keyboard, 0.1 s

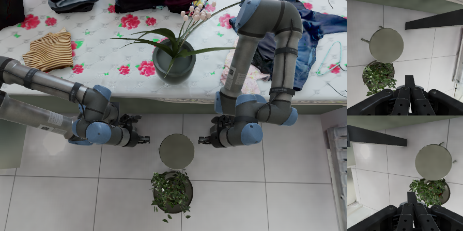R 139 916 91, -47 88 0, 88 47 -1, 0. L -122 917 93, 47 88 0, 88 -47 0, 1. Camera 1126, 1 97 24, 100 -1 0

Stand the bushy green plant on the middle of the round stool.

R> f3 s5 L> f3 s5 x1
